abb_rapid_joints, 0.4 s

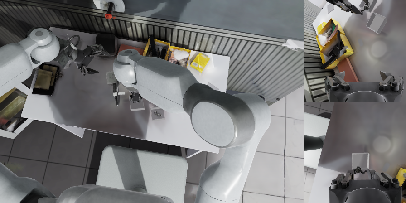R joints 68 90 -108 92 78 -33 -47, 428 45 118, 0 0 -100, 96 29 0, 35. L joints 123 35 -79 -94 -19 -17 43, 538 197 136, 23 -50 -84, -69 53 -50, 88. Camera 143 -63 1113, 27 4 -96, 16 -99 0
T_ROB_R: MoveAbsJ [68.2,90.3,-108.1,91.7,77.9,-32.9,-46.5], vmax, fine, tool0;
T_ROB_R: g_MoveTo 34.8;
T_ROB_L: MoveAbsJ [123.0,34.6,-78.6,-93.9,-19.4,-17.2,42.7], vmax, fine, tool0;
T_ROB_L: g_MoveTo 88.2;

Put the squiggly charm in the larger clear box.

T_ROB_R: MoveAbsJ [65.9,90.5,-108.3,91.5,77.8,-32.8,-44.3], vmax, fine, tool0;
T_ROB_R: g_MoveTo 27.1;
T_ROB_L: g_MoveTo 88.9;
